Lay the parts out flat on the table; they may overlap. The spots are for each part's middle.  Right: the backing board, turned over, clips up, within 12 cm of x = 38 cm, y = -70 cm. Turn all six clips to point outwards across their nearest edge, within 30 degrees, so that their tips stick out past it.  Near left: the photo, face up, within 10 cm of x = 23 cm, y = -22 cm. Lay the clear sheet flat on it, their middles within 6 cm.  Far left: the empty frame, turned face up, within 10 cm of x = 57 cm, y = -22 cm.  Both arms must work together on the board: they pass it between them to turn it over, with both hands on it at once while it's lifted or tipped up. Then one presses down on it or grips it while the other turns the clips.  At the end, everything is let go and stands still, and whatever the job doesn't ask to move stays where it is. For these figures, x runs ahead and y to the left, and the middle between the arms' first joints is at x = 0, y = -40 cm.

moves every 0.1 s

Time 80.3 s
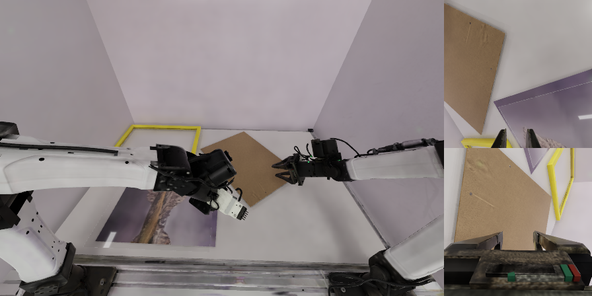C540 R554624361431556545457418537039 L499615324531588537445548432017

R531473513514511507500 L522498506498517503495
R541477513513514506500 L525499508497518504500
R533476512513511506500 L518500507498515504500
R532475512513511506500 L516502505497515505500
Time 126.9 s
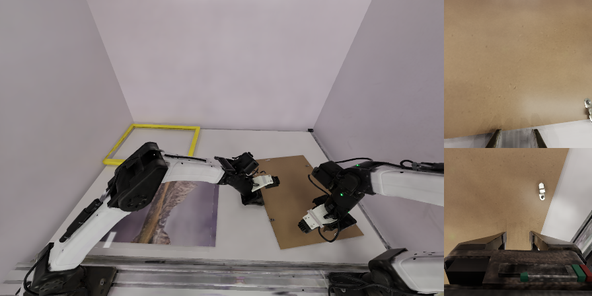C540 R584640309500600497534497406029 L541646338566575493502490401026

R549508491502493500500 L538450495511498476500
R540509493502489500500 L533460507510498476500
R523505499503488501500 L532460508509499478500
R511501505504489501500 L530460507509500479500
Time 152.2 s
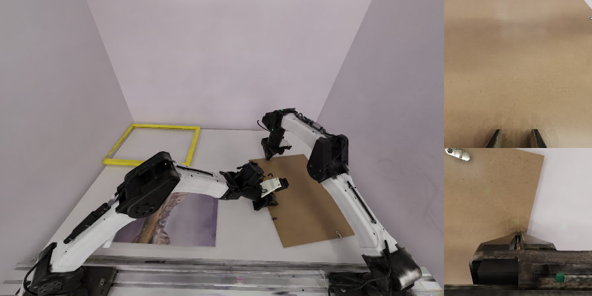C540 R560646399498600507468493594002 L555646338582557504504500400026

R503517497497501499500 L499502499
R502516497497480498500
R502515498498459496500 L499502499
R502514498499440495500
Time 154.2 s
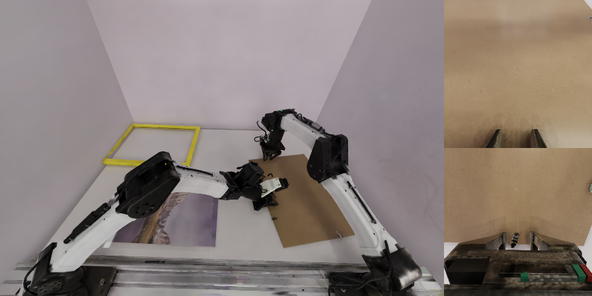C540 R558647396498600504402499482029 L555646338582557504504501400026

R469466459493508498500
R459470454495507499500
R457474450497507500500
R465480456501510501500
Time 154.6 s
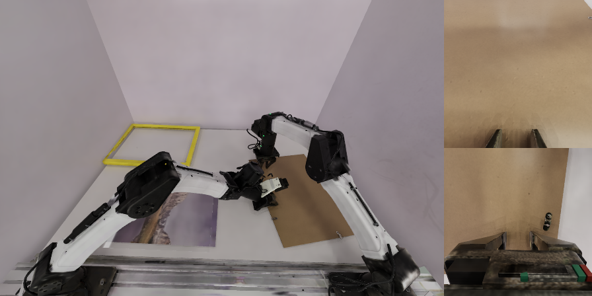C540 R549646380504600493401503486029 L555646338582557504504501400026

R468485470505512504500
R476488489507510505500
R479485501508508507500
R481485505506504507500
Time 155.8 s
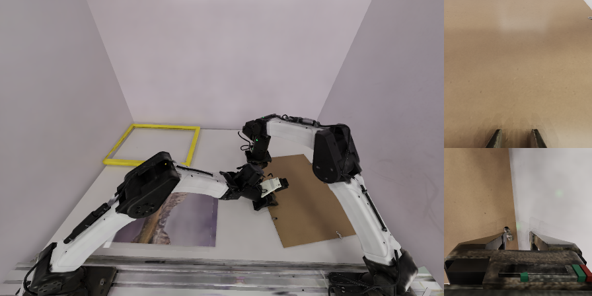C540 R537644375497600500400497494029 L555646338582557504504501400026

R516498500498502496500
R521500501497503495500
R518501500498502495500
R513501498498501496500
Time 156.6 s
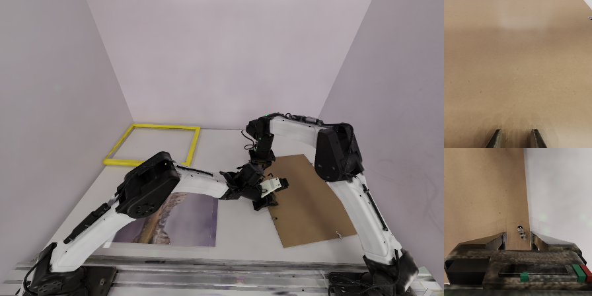C540 R542643375500600498400500496029 L555646338582557504504501400026

R498501500
R498502501
R498502501
R498502501
R499502500
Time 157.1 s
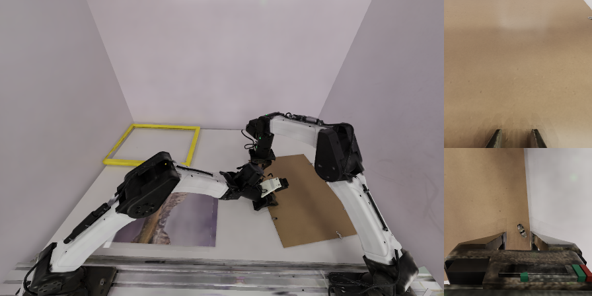C540 R542642376500600499400500496029 L555646338582557504504501400026

R499503499
R499503499
R499507499
R499510499 L500502499
R500514499
R500517499
R501520498
R501521498
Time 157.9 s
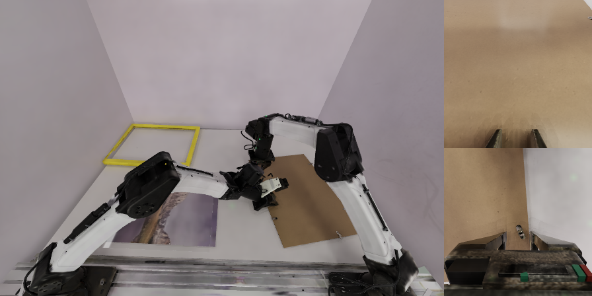C540 R542644376500600499400500495029 L555646338582557504504501400026

R501523498
R501525498
R501522498498501500490
R501520498498501500490
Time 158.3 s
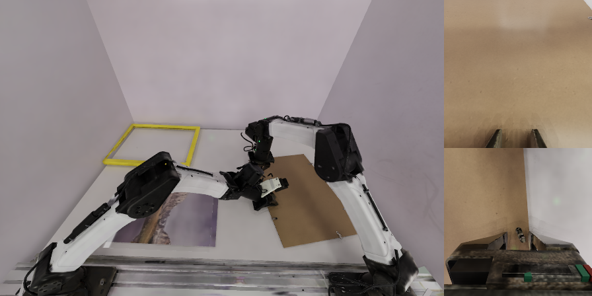C540 R542646376500600500400500495023 L555646338582557504504501400026

R501518497498501500479
R502518496497501499485 L500502499
R502518496497500499493
R502517496497501499500
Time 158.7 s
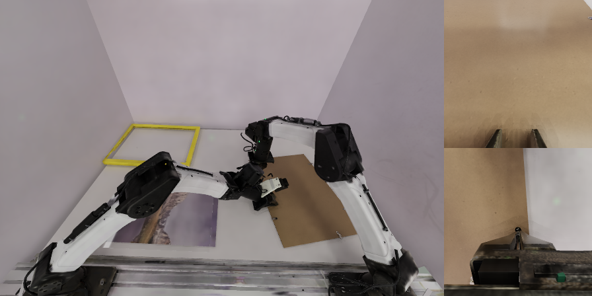C540 R541646376500600501400500495001 L555646338582557504504501400026

R502516496
R502516496
R501515496497480499500
R501514496498460499500
R500513496498443499500
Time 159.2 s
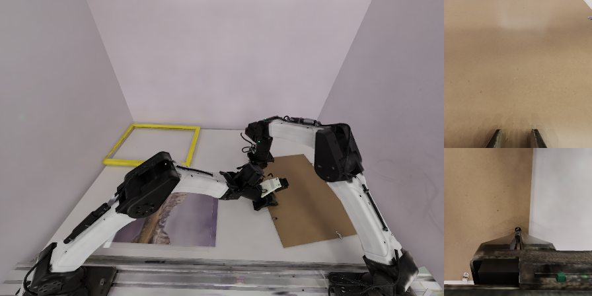C540 R541646376499600501401499484001 L555646338582557504504501400026

R501512495498433498500
R501512495498428498500
R501511495498426498500
R502510495498425498500
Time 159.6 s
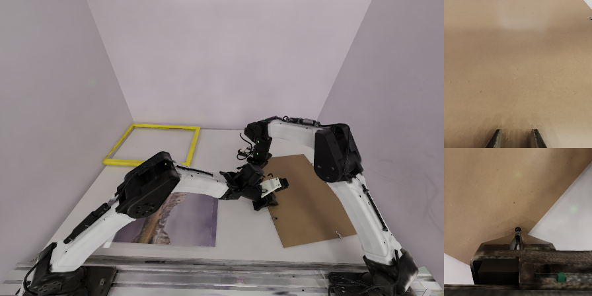C540 R540646375499600500436499423001 L555646338582557504504501400026

R502509495498424498500
R502509495498424498500
R503508495498424498500
R503506496498444498500
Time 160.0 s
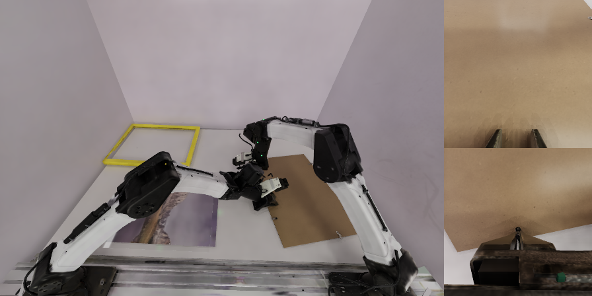C540 R541646373499600499499499400001 L555646338582557504504501400026

R503504497499464499500
R503502498499481499517
R503500499499490499517
R504496498498495499521
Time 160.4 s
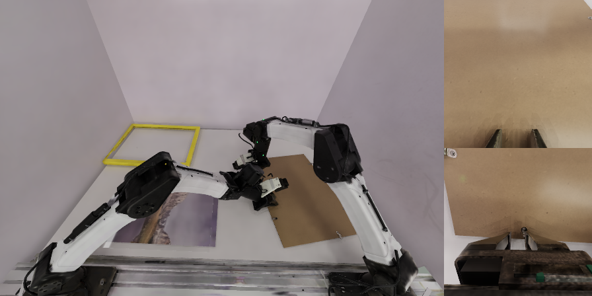C540 R541646375499600502521502402019 L555646338582557504504501400026

R505491493496497499511
R505486493496499499509
R505480493496499499500
R513465496497502500508
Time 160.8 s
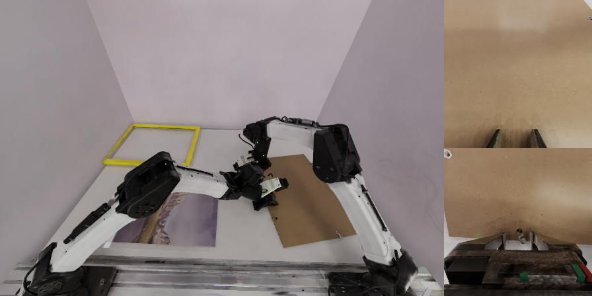C540 R542646373501600499522499403030 L555646338582557504504501400026

R520451498499504500506
R530442494501508502511 L500488499
R537435490503511503507 L500475499
R541429480509516506512 L500463499
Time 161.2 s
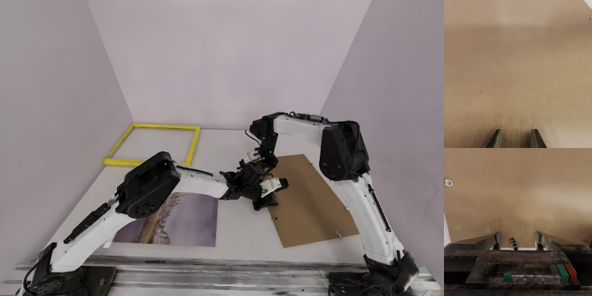C540 R550639371502600496516495401043 L554646338582557504504501400026

R541427472513520508507 L500450499
R540433469516523510512 L496436502500499499506
R536439475519525511508 L494422505501498497506
R535446479520526511512 L486405512503494494524
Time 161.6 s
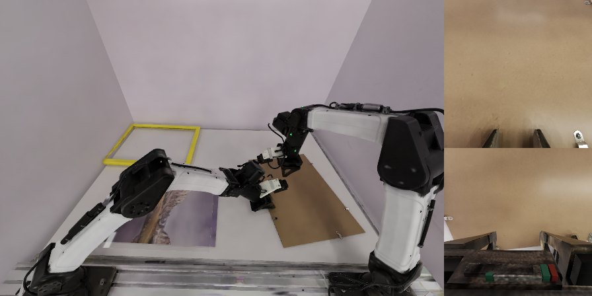C540 R563624358498600505497505400057 L549645335574567500504496400034

R535450479520526511507 L479389519504491490521
R536451478519526511512 L476372527507488486533
R537450477520526511508 L479357534510486481521
R538450476519527511512 L479350540511485478533
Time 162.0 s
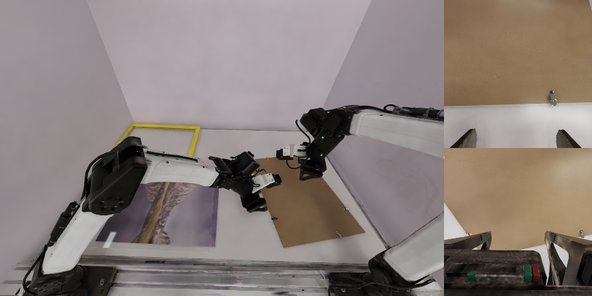C540 R575614348494598520473518406071 L538633334567574503512493401074

R539452474518526510507 L475353541511484479521
R539454472517526510512 L485378536511488479513
R540456470517526509508 L496401528511492480500
R540459467515526509512 L505421522510495481500
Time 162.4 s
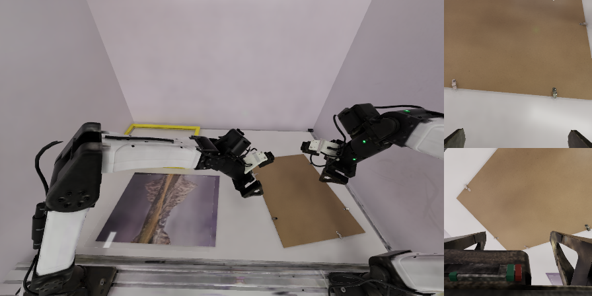C540 R587602340494592538449530420085 L531617339568573511521495402090

R541460464514525509507 L509431519509496482500
R528472473509518507505 L511428520510497480500
R514484482505510505500 L513426520511497479500
R500494491501503504500 L513426520511498479500
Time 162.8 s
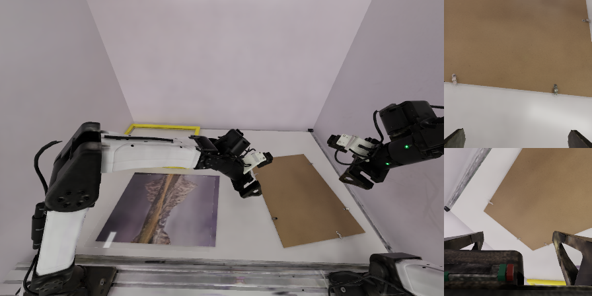C540 R596594333499588548434536434090 L529616339567573512523494403090

R497498495500501504500 L514429518511498480500
R496496496500501503500 L514437514510499482500
R496495496501501503500 L515452509508500486500
R497494497 L513471505506501490500
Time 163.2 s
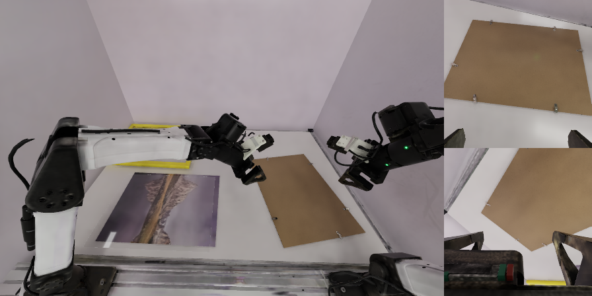C540 R596595333498588547433534434090 L532601343576562518525498403090

R498494498 L509489503503501495500
R499494499 L504501500
R499494500 L502504499
R500495501 L501506498
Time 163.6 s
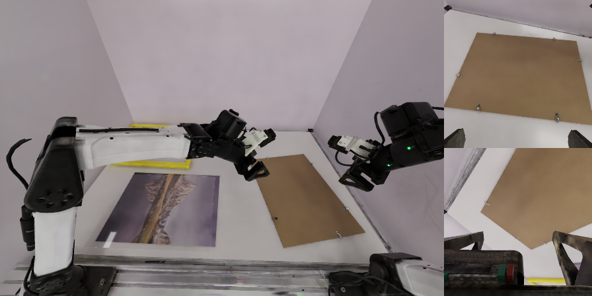C540 R596594332497588547432533434090 L533598344578559520525500403090

R500496502 L501507498
R500497502 L501506498
R500497502 L501506498
R500497502 L500506498
R500497502 L500506499
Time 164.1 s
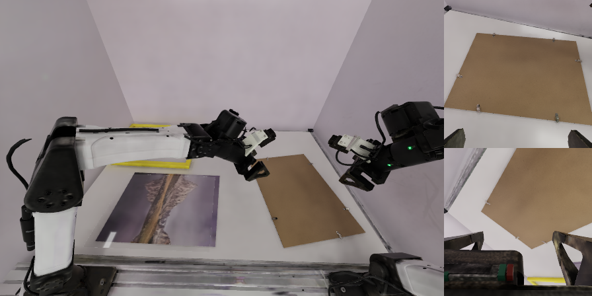C540 R596594332497588548432534435090 L533598344579559519524499403090

R500498501 L500506499
L500506499
L500506499
L500506500
L486509505499501504500
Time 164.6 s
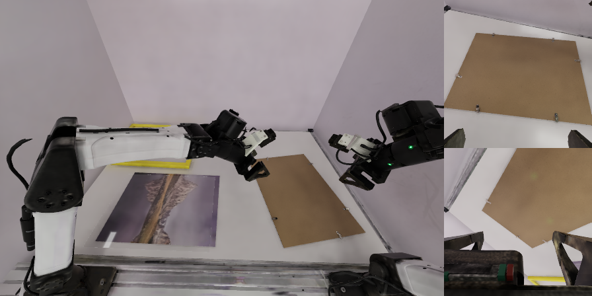C540 R595593332497587548432534435090 L533598344579559519524499403090

L472512510499502507500
L459514514499503510500
L461513512499502510500
L457509508499503511493
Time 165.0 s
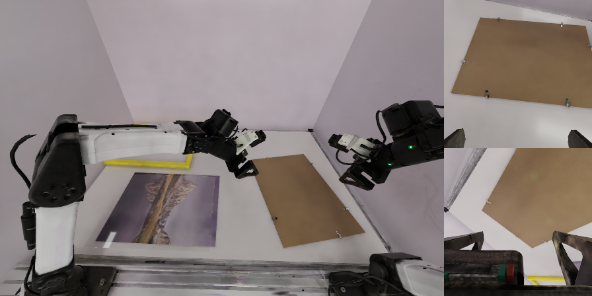C540 R595593332497587548432534435090 L525604350574565518524499403090

L456503504499504510493
L450502505499505511495
L458499503500504508500
L456500505500504509500
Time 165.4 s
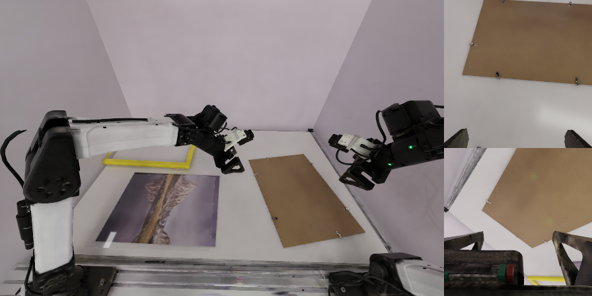C540 R595593332497587548432534435090 L516605354569570516522501402085

L455503502499505510500
L449505503498506512500
L457503501498504509500
L456502502499504509492
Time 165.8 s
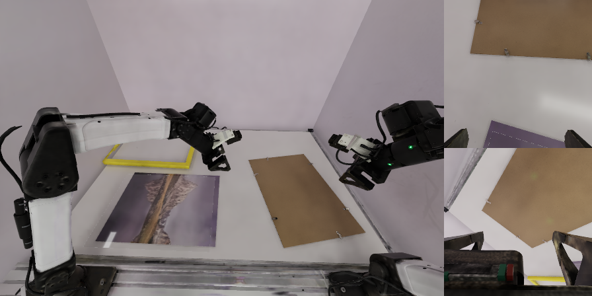C540 R595593332497587548432534435090 L504609359562577514520502402083

L456500500499505509492
L450502501498506511494
L458500500498505509500
L457500501498505509500
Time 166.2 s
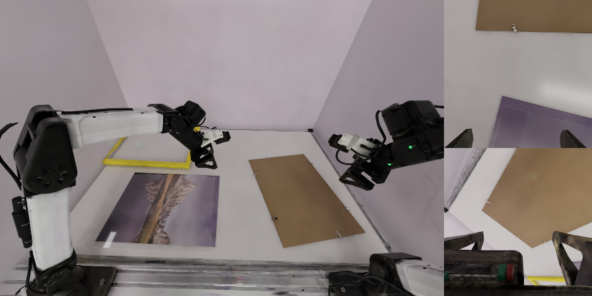C540 R595593332497587548432534435090 L493612362555583511517502401077

L459498501499506509500
L454499504499506510500
L462496503499505508500
L461498504499505509492
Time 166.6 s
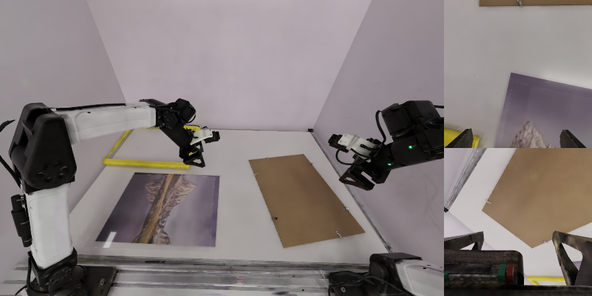C540 R595593332497587548432534435090 L483613365550586509514502401077

L460502503498505510492
L454506505498505512495
L460508504497504510500
L457512505497504512500
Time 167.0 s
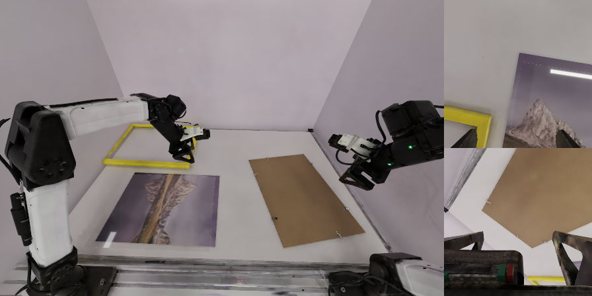C540 R595593332497587548432534435090 L472612369545589508510504401069

L456514504496505513500
L451514507496505515500
L458512504497503513500
L457512503496504513492
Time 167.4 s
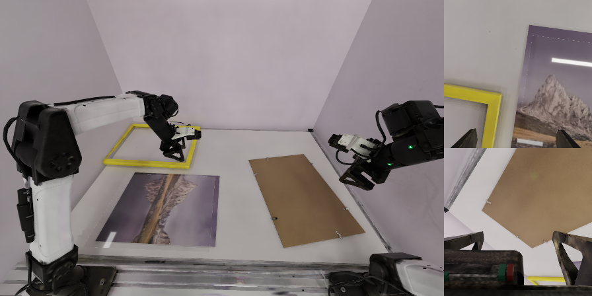C540 R595593332497587548432534435090 L461615374537593506508504400068

L456512501496505514492
L450514505496505515495
L457512502496503513500
L455512502495503513495
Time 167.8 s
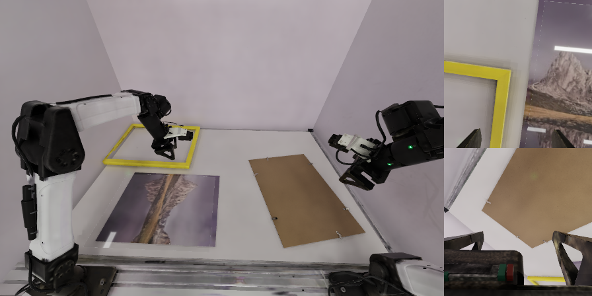C540 R595593332497587548432534435090 L451618378529595506505505400061

L456511501495504514495
L450512504495505515500
L457511501495504513500
L455511500494504513500
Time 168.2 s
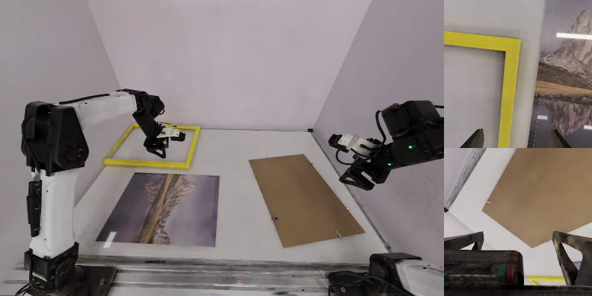C540 R595593332497587548432534435090 L440620383521598505502505400058

L455510500494505514500
L451511502494505515500
L458510498494504513500
L456512497493504513493
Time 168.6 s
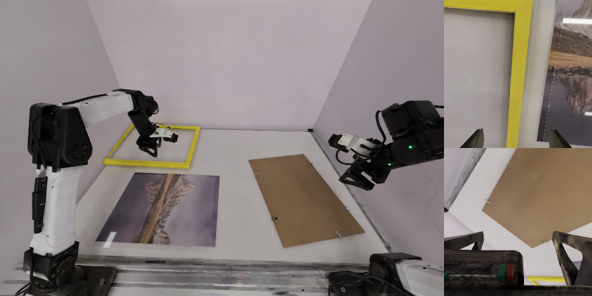C540 R595593332497587548432534435090 L430623387512599504499504400057

L456512498494504513493
L455512500494504512495
L457519498494503511500
L463521496494503509500
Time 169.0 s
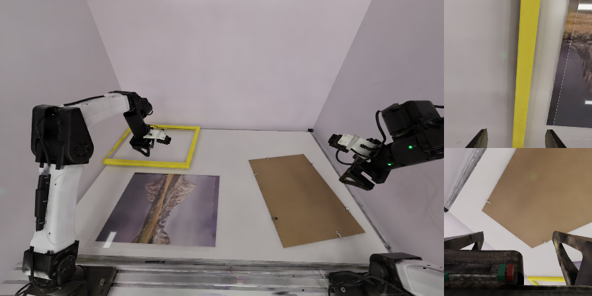C540 R595593332497587548432534435090 L419627390505600503497503400051

L471521494494503507500
L480518493495503505500
L483520492495502505500
L484520490494501504500
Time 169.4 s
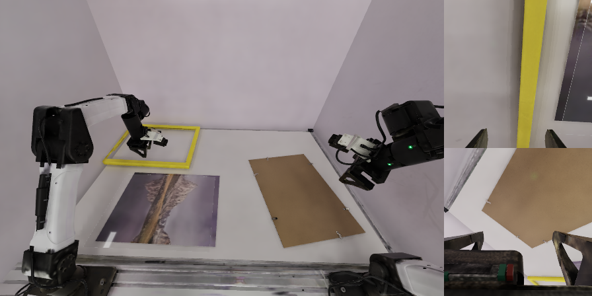C540 R595593332497587548432534435090 L415630392503600504495504400051

L485520490494501504500
L485520489494501504500
L485519488494500504500
L486518488494500504500
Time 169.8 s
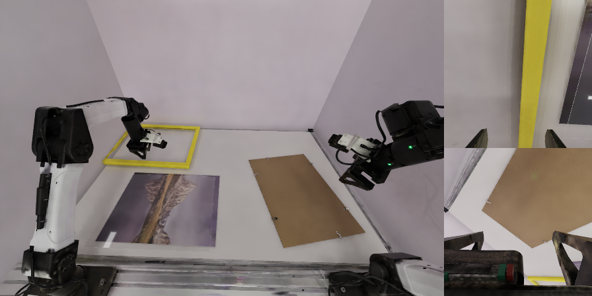C540 R595593332497587548432534435090 L414633393503600504495504400051

L486518489494500504500
L486517489493501503500
L487516487493501503500
L489513486493500503500
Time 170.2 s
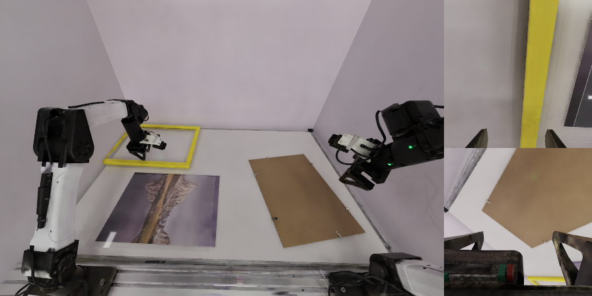C540 R595593332497587548432534435090 L412635393502600504495504400051

L491509486494500503500
L492508486494500503500
L492508485494500503500
L492508485494500503500
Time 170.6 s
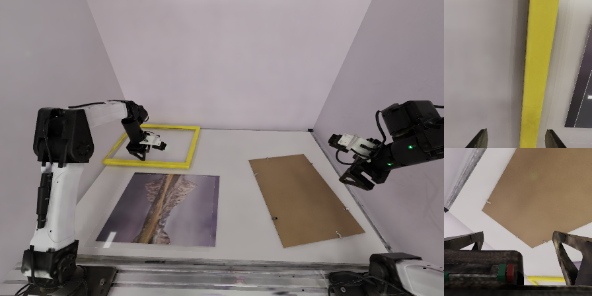C540 R595593332497587548432534435090 L412637393502600502495503400051

L493506487494500503500
L494502492496500502500
L496500494497500502500
L498500495
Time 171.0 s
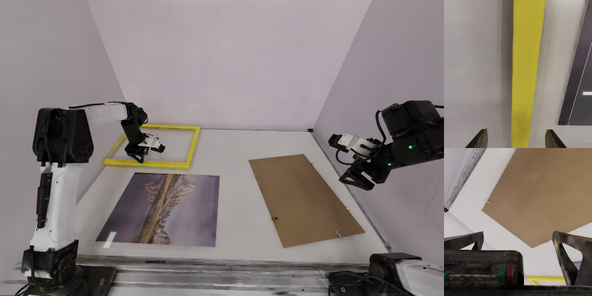C540 R595593332497587548432534435090 L410638391500600500495500400051

L500500496
L500500498
hold
hold
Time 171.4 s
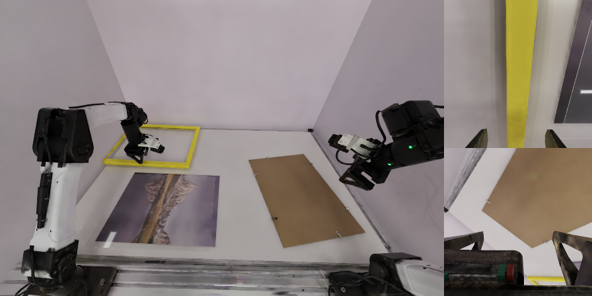C540 R595593332497587548432534435090 L410638390499600498495498400051

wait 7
L501505501
L500510501501501499500
L500510501
L500514500
L499514501
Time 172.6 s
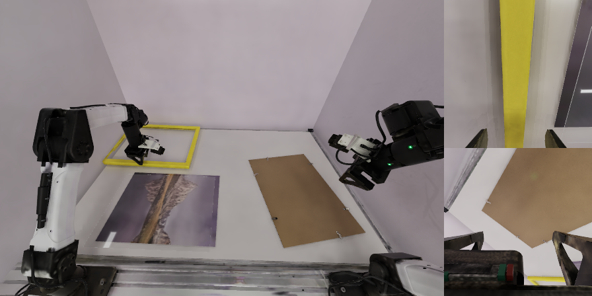C540 R595593332497587548432534435090 L410639389499600498494498400051

L499514502501501499500
L499511502
L499510503
L499511502
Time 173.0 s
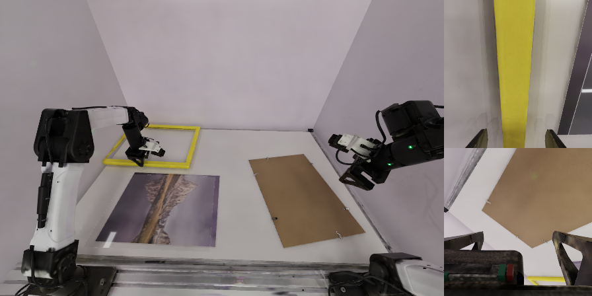C540 R595593332497587548432534435090 L410642389499600498493498400051

L499513501
L498514500
L499511501
L499507502
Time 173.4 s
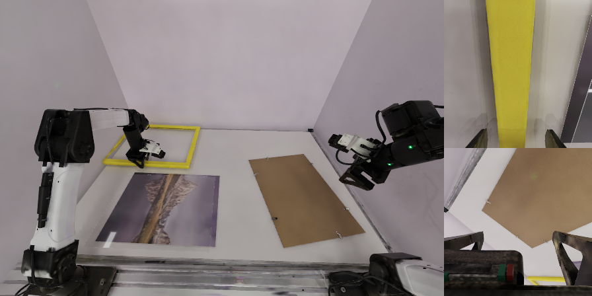C540 R595593332497587548432534435090 L409645389499600497493497400051

L499505502501500499460
L499504502501500499460
L499504501501500499464
L499504500501500500481
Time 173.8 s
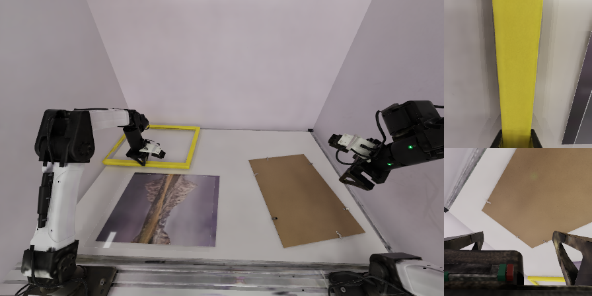C540 R595593332497587548432534435090 L409645390499600498493498400020

L499504500500500500481
L499503499500500500481
L499504498
L499504498
L499503499
L499503499
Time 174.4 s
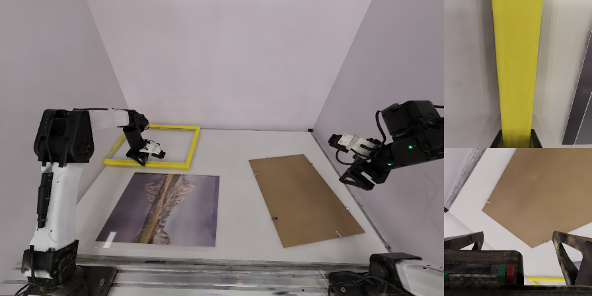C540 R595593332497587548432534435090 L409645389499600499493498400020

L499503499
L499503499
L499503499
L499503499
L499503499
L499503499
L499503499
L499503499
L499503499
L502493499
L505483498
L508473499
L511463500
L523459501
L533459502502499500490
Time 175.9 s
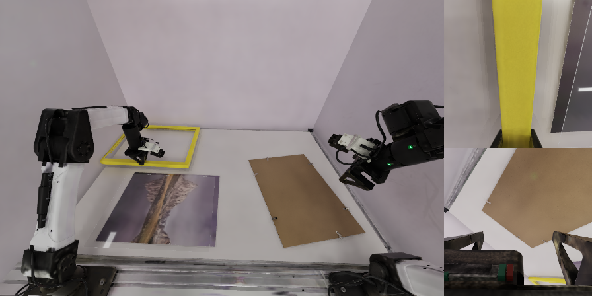C540 R595593332497587548432534435090 L409642388499600495493495400020

L546465504504498499490
L556472504505498499490
L553476505505498499490
L552478506505497499490
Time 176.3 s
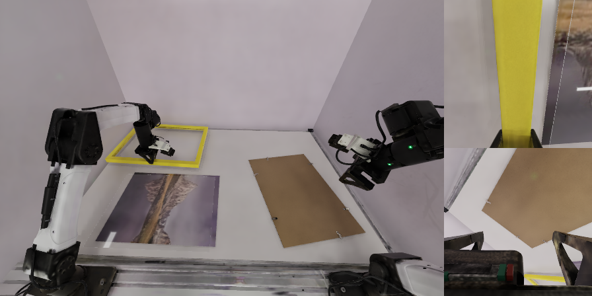C540 R595593332497587548432534435090 L423638386498600494492493401020

L551478507505496499490
L547477507506495499490
L550476506506495498490
L553476504506496498490
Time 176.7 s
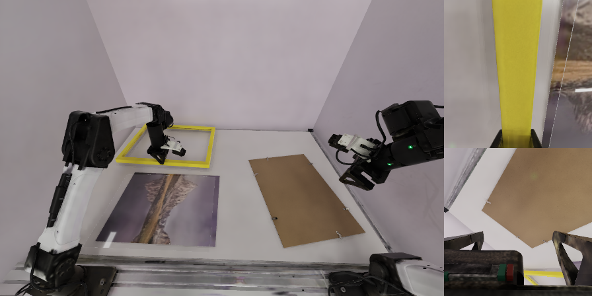C540 R595593332497587548432534435090 L435638386497600494493493400020

L549476505506496498490
L551479504506496498490
L549481502505496498490
L539481502505496498490
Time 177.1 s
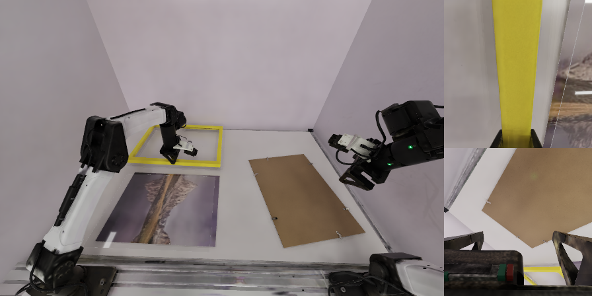C540 R595593332497587548432534435090 L448639386497600495494494400020

L528490502505496498490
L517495502505497498490
L512494505505497498490
L510497505505498499490
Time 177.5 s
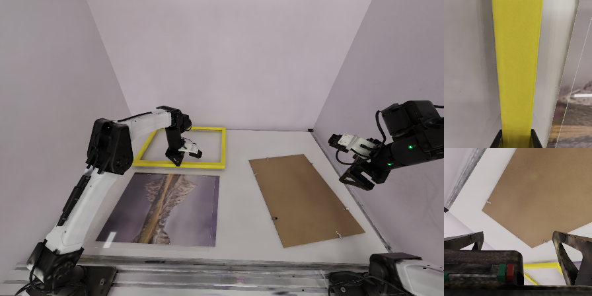C540 R595593332497587548432534435090 L451642385498600494496494400020

L508496504505498499490
L508499503505498499490
L508498502504498500490
L507493498
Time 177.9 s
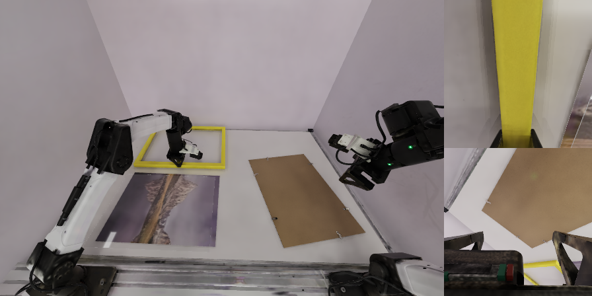C540 R595593332497587548432534435090 L452645387499600498496498400020

L507494497
L507497497
L507500497
L507500497
